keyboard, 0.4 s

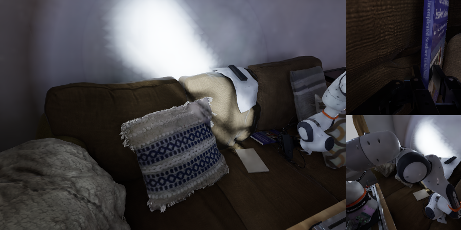R 747 817 963, -21 62 75, -20 -78 59, 21. Camera 994, 4 56 83, 100 -7 0

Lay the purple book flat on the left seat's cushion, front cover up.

> a2 r48 w7 x21
